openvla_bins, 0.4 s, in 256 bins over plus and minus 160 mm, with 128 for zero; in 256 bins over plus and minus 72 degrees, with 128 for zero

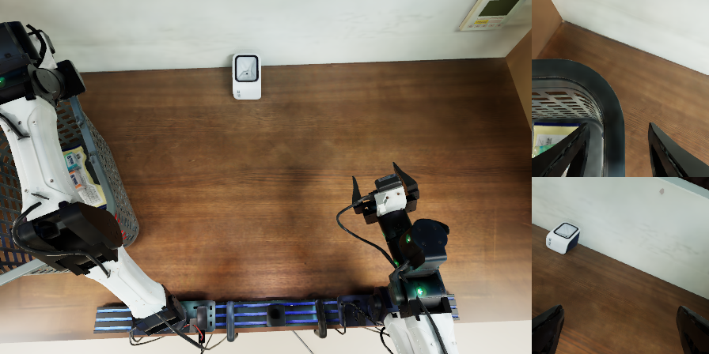R 231 -4 691, -19 -86 48, 91 -33 -24, 79. L -442 -209 721, -28 -30 91, 90 -42 13, 45. Camera 895, -1 -35 -94

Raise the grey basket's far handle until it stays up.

128 128 128 128 128 128 212 128 128 128 128 128 128 117
